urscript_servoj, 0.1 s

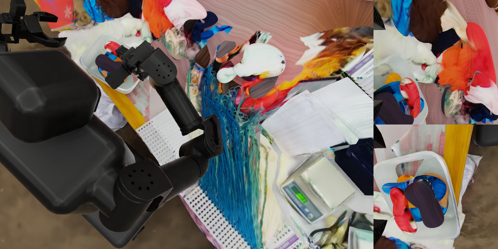R joints -47 -12 66 -103 43 -13 81, 320 165 191, 4 45 -89, 6 89 45, 94. L joints 38 10 58 -140 6 42 -69, 260 444 231, 75 -29 -60, -38 -93 -2, 94. Camera 98 -312 1116, 19 16 -97, 64 -76 0
servoj([-0.8145, -0.2169, 1.1496, -1.8057, 0.7422, -0.2248, 1.4106]) # right
rq_move(0) # right
servoj([0.6648, 0.1809, 1.0155, -2.4471, 0.1039, 0.7276, -1.2020]) # left
rq_move(0) # left

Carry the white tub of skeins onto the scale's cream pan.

servoj([-0.8913, -0.2211, 1.2647, -1.7738, 0.7907, -0.2712, 1.4294]) # right
